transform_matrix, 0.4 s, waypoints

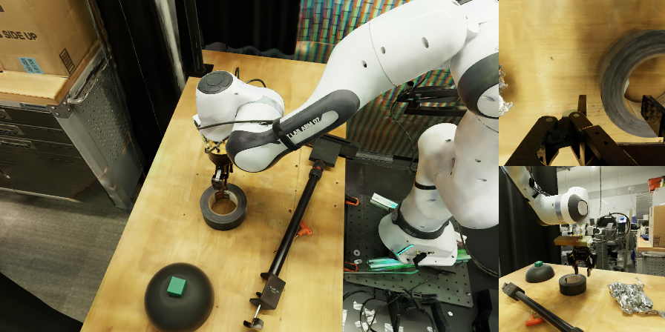R 535 49 83, -1 -1 -100, -2 100 -1, 54. Camera 352 514 852, 14 -56 -82, -97 -24 0
matrix: -1.000 -0.020 -0.008 0.535 -0.020 1.000 -0.012 0.049 0.008 -0.012 -1.000 0.083; gripper: 0.054

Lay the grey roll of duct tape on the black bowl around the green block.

matrix: -0.999 -0.033 0.001 0.537 -0.033 0.999 0.004 0.052 -0.001 0.004 -1.000 0.043
